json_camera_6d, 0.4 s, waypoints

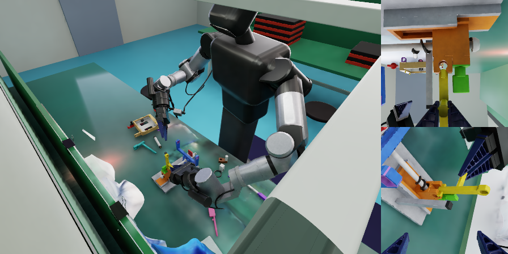R -128 52 1013, 21 94 -27, -10 -25 -96, 69. L -83 186 931, -55 -3 84, -77 41 -49, 11. Camera 871, 0 -76 -65
{"right": {"position": [-0.128, 0.052, 1.013], "rotation": [0.973, -0.229, -0.036, -0.095, -0.254, -0.963], "gripper": 0.069}, "left": {"position": [-0.083, 0.186, 0.931], "rotation": [0.335, 0.910, 0.246, -0.768, 0.415, -0.488], "gripper": 0.011}}

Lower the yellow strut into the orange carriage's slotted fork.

{"right": {"position": [-0.128, 0.052, 1.013], "rotation": [0.973, -0.229, -0.035, -0.094, -0.253, -0.963], "gripper": 0.070}, "left": {"position": [-0.082, 0.190, 0.933], "rotation": [0.336, 0.910, 0.245, -0.768, 0.415, -0.487], "gripper": 0.000}}
